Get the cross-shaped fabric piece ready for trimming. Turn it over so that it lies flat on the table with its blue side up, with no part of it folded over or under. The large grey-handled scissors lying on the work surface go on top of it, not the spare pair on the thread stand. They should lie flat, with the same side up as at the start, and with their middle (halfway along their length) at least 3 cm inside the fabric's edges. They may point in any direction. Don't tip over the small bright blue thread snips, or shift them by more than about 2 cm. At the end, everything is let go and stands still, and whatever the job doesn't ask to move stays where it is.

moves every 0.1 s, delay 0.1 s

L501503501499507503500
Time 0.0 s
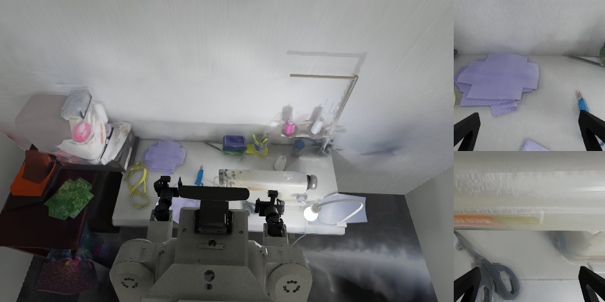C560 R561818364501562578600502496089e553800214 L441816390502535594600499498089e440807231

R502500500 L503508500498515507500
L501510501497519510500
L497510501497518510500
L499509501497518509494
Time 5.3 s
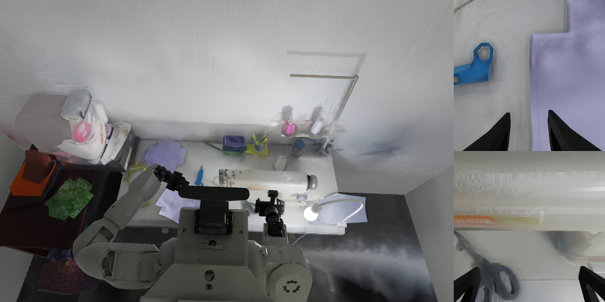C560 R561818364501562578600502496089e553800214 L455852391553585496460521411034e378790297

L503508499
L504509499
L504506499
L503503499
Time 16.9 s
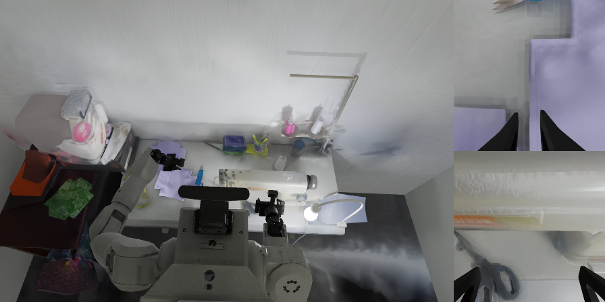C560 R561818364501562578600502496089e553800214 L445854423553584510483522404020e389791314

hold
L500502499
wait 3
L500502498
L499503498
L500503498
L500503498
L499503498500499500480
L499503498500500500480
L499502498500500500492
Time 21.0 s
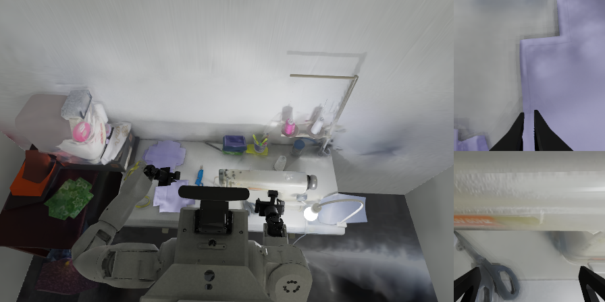C560 R561818364501562578600502496089e553800214 L440855402550585515496520402009e377790293

L500491497502497498492
L500491498502498498492
L501491499503498498492
L501490499503497498492
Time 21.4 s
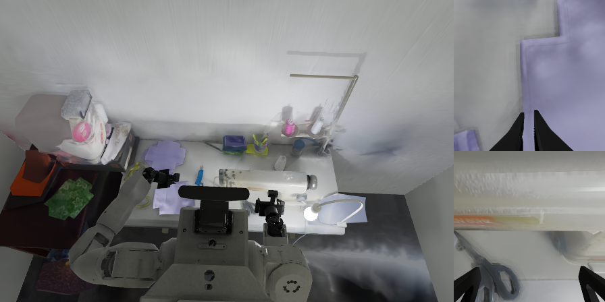C560 R561818364501562578600502496089e553800214 L439854399550585516498520402009e376790289

L501491499502497498492
L501491502502498499492
L501491506503499499492
L501490507503500498492
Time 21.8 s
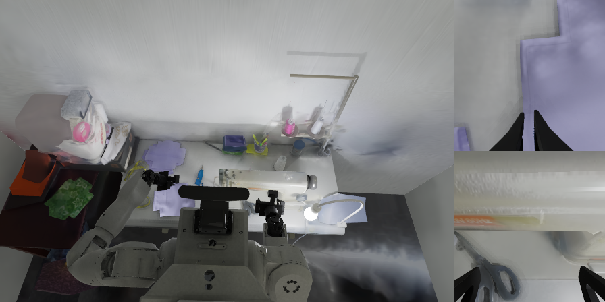C560 R561818364501562578600502496089e553800214 L439854397549585517501520402009e375789287

L501490507503500498492
L501491507503499498492
L501491508503499498492
L501493505
L501494504
L500495504
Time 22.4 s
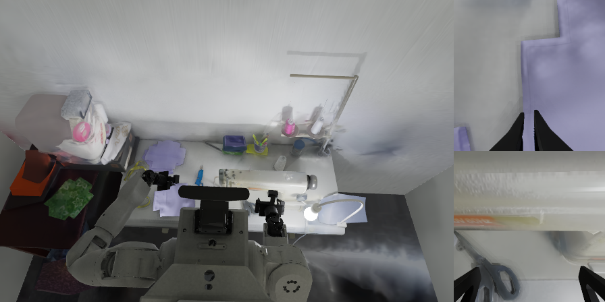C560 R561818364501562578600502496089e553800214 L439854397550585518501520402009e375789287

L501497503
L501498502
L501498501
hold
hold
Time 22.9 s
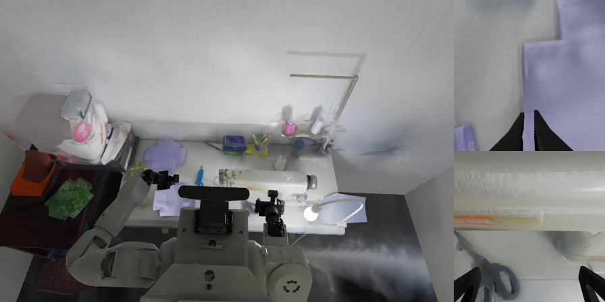C560 R561818364501562578600502496089e553800214 L439853397550584519501521402009e374789287

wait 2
L500487507502500500492
L499474514504500500492
L499463516505500501492
L497457518506500501492
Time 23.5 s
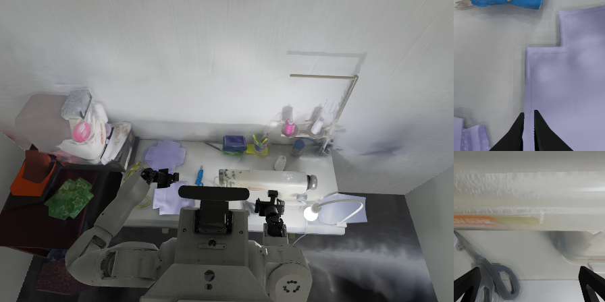C560 R561818364501562578600502496089e553800214 L439848400551583522501524403009e374788288

L498455515506500501492
L498456513505500501492
L499456511505501501492
L499454512505500500492
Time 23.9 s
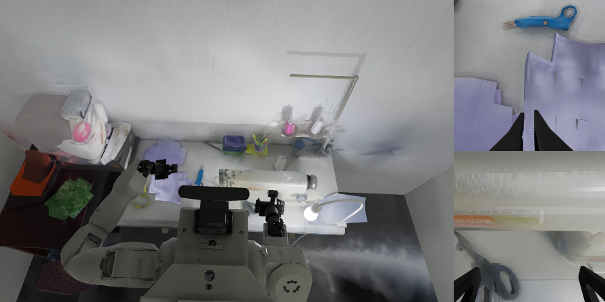C560 R561818364501562578600502496089e553800214 L439830406550582529501532405009e370785290

L499451510505500500492
L499450508505500501492
L500459503505500501492
L499468501505500501492
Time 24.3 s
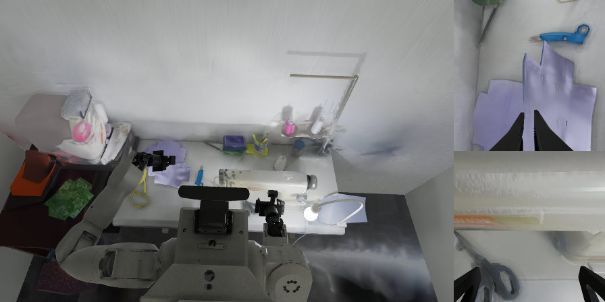C560 R561818364501562578600502496089e553800214 L439811410550579535501539408009e367781292

L500489484504500501492
L501504472503500500492
L502513471
L502516469499501501492
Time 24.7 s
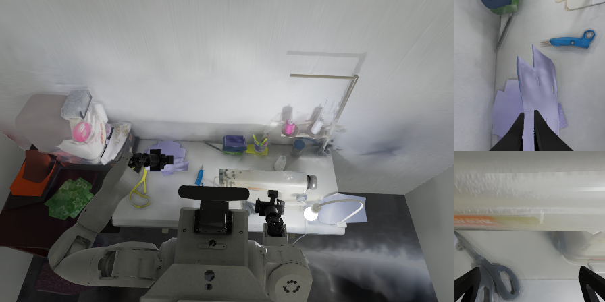C560 R561818364501562578600502496089e553800214 L438804406550576541502546411009e364778288

L501509480
L499503488
L499510484501500500492
L500508486
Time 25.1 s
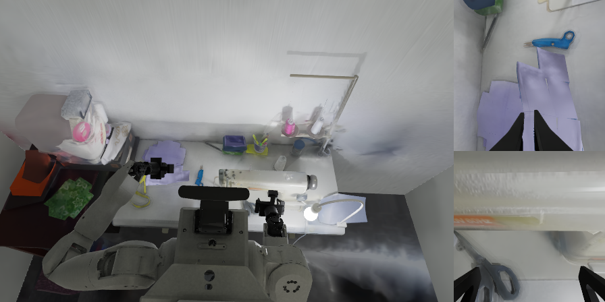C560 R561818364501562578600502496089e553800214 L439807399550576541501546411009e362776280

L501516474
L502515480499501501492
L501516476501501501492
L500510484
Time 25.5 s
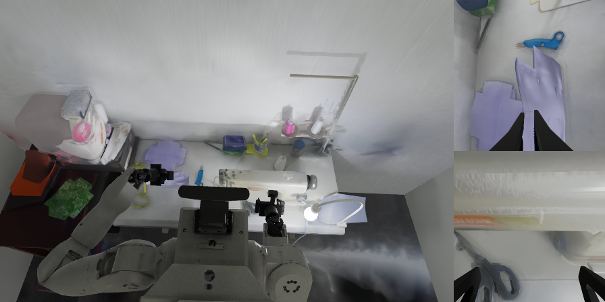C560 R561818364501562578600502496089e553800214 L439811392551575542502548412009e360775274

L500507486
L501516480501500500492
L501522473503500500492
L502530464501500501492
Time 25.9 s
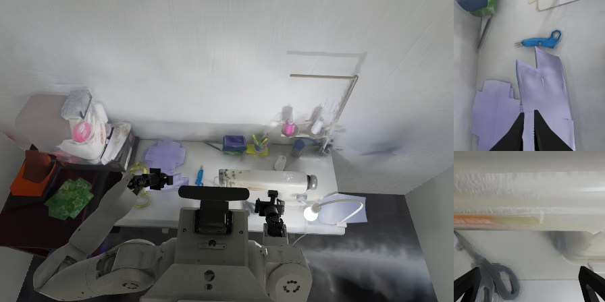C560 R561818364501562578600502496089e553800214 L439813389550574545502551414009e359774269

L502524472
L503522476500501500492
L501523479503501500492
L500529474503500500492
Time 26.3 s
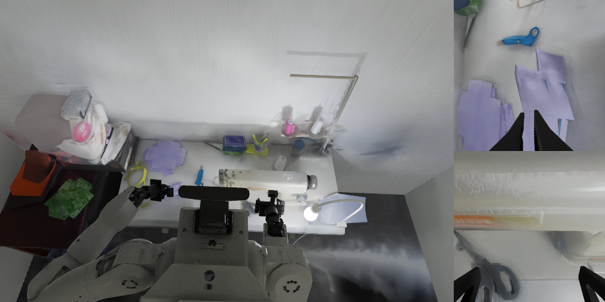C560 R561818364501562578600502496089e553800214 L439821379550573546501553415009e359772259

L503526475
L503526475500500500492
L501526476502500500492
L501530471502500500492
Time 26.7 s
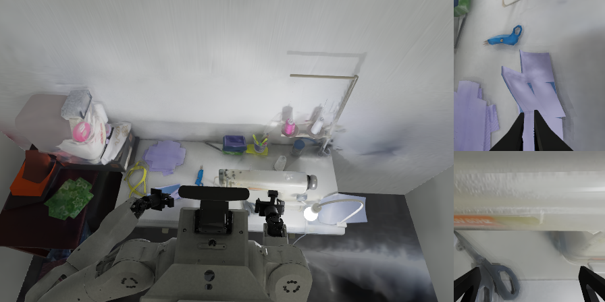C560 R561818364501562578600502496089e553800214 L439830371550570551501558419009e360771250

L501524477
L501524476500500500492
L501523476502500500492
L501523476503499500492
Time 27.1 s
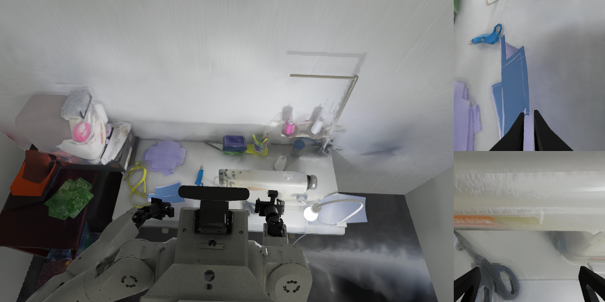C560 R561818364501562578600502496089e553800214 L439838363550568553501561421009e362769242

L500519481
L501515484
L501512485501500500492
L501511486
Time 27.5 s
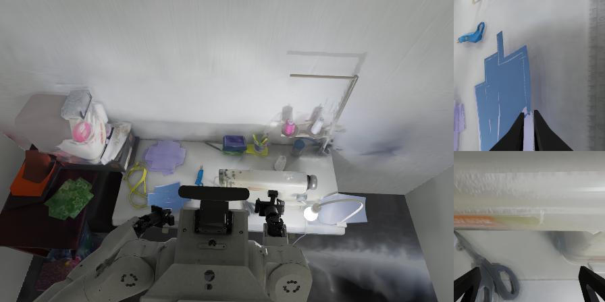C560 R561818364501562578600502496089e553800214 L439845356550567555501563422009e363768237

L500513485e498494496
L500510489500500501492e497494499
L501508491
L499507492
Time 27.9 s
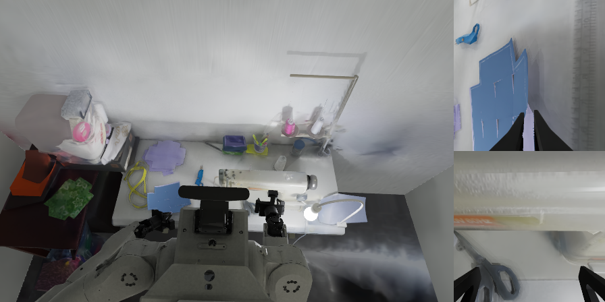C560 R561818364501562578600502496089e553800214 L439847352550566556502564423009e363767235

L499508492500500500492
L500508491
L500507492
L501505494e495495502
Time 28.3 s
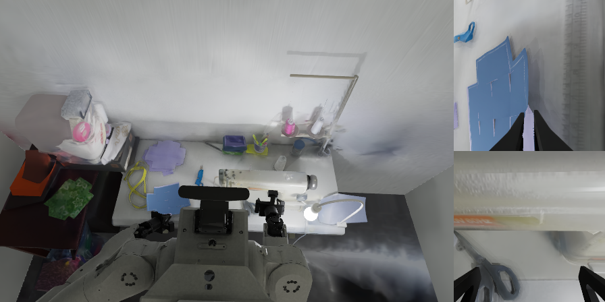C560 R561818364501562578600502496089e553800214 L438849351550566557502565424009e363766234

L501503496e495496503
L500503497
L499502499
L499502500
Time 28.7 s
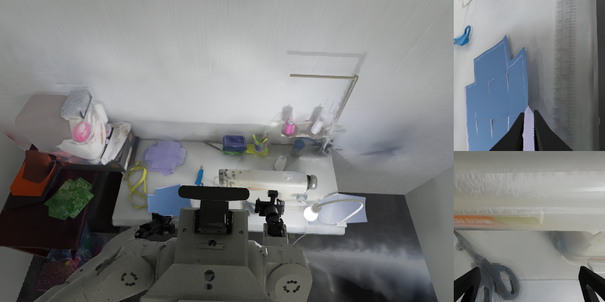C560 R561818364501562578600502496089e553800214 L440850349551566556501565424009e362766234

L499502499
L499501499
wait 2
L502496502501504500492
L505492504501508500492
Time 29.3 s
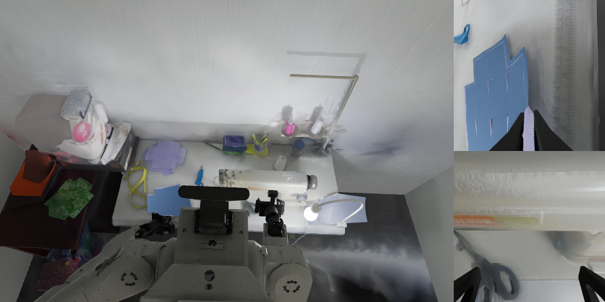C560 R561818364501562578600502496089e553800214 L439850349550566556501564424009e362765235

L506494503500510500492
L506498504500510500492
L506503501500509500492e490497518
L504506499500508501492e492497516
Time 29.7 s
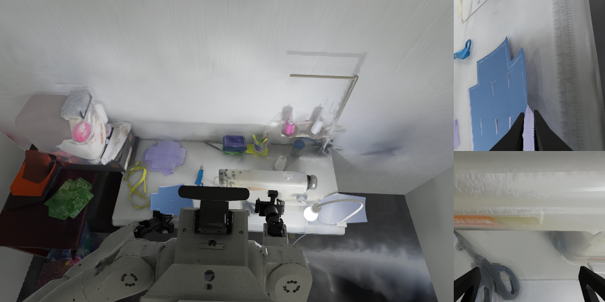C560 R561818364501562578600502496089e553800214 L441849350557566550492565424009e359764240

L503506500501507501492
L502503502501504500492
L501501501
hold
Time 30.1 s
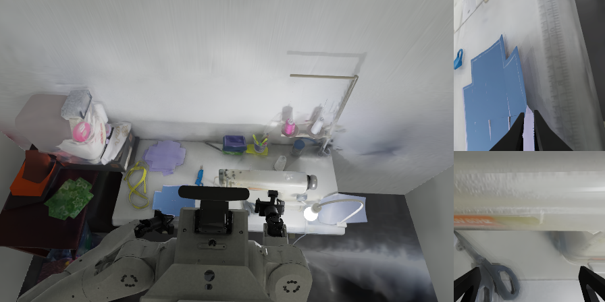C560 R561818364501562578600502496089e553800214 L442851349560566546486565425009e358764244

hold
hold
L501500500500501500518
L501500500500501500518
L501500500500500500515
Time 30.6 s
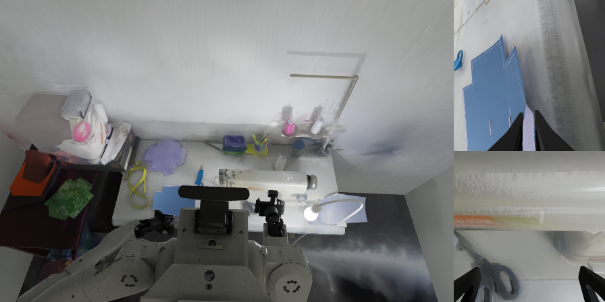C560 R561818364501562578600502496089e553800214 L442851349560566545486565425017e358764244

hold
hold
hold
hold
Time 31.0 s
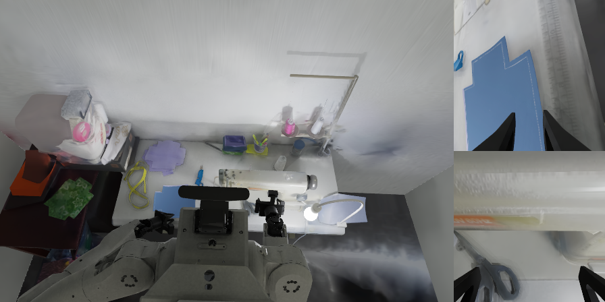C560 R561818364501562578600502496089e553800214 L443851349560566545486565425025e357764244

L499494488500500500505
L498487476500500500505
L490476470499501500507
L482468471498501500505e469436504
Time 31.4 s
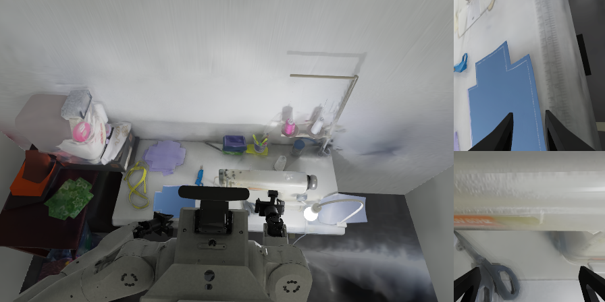C560 R561818364501562578600502496089e553800214 L442847345560565546486565426030e356759242

L468463482496498499508e519484443
L458459487492495498506e555517414
L452463492489491495509e567534412
L446468493486488493507e563533426
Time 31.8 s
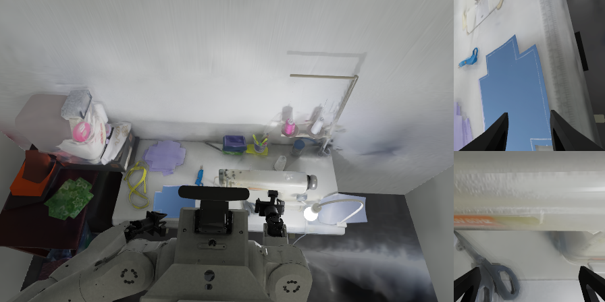C560 R561818364501562578600502496089e553800214 L435839344560566545486564424039e355753235

L440470497485488494500e555530442
L446474502489489495500e549529456
L454479500490490495507e542528468
L465485500491492495507e535526479
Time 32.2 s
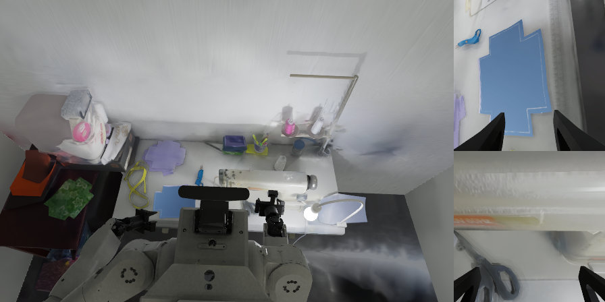C560 R561818364501562578600502496089e553800214 L423832344559569541495554416045e367761222

L475490503494493496500e527524490
L485493507498495498500
L490496505498497499500
L491497503498498499500e520521499
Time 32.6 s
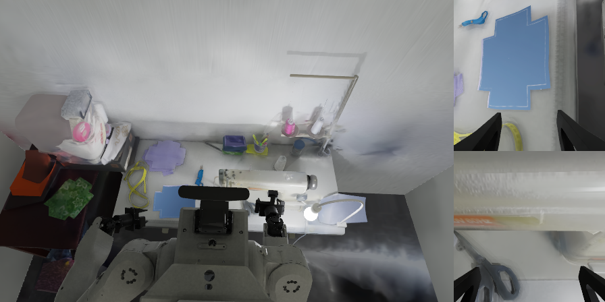C560 R561818364501562578600502496089e553800214 L414829344559570540504547412050e376769217

L490497504498498500500e528528499
L491495507500497499500e530529499
L494497505499497498500
L494498503
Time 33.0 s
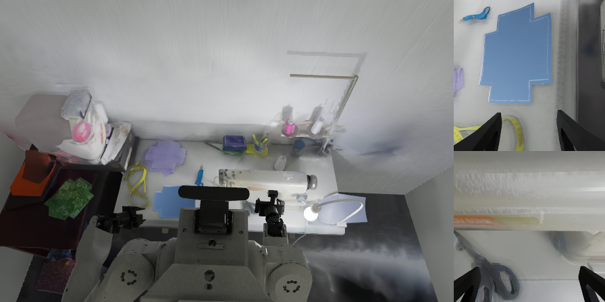C560 R561818364501562578600502496089e553800214 L412828346559571539506544410050e383776217

L495498502e512512502
L496499501e513511500
L499498503
hold
